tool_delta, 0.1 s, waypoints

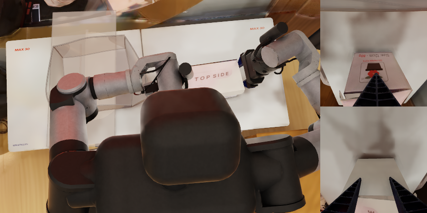R 293 1141 299, -16 99 0, 18 2 -98, 59. L 71 1142 262, 13 99 11, -21 -8 98, 0. Camera 1239, 0 99 16, 100 0 0

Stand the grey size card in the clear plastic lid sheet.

R487498482500498499499 L486500472501497501500
